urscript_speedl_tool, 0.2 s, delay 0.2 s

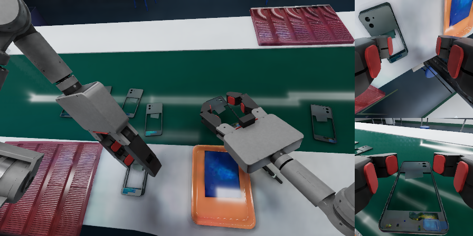R 101 537 367, -39 34 85, 91 1 41, 51. L -169 520 130, 34 86 -39, 80 -48 -35, 106. Camera 615, -8 87 49, 100 10 0

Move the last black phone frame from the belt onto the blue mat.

speedl(in_tool([-0.024, -0.316, -0.084, 0.97, 0.09, -0.32]), a=5) # right
rq_move(156) # right
speedl(in_tool([-0.012, 0.054, 0.048, -0.07, 0.57, 0.98]), a=5) # left
rq_move(0) # left
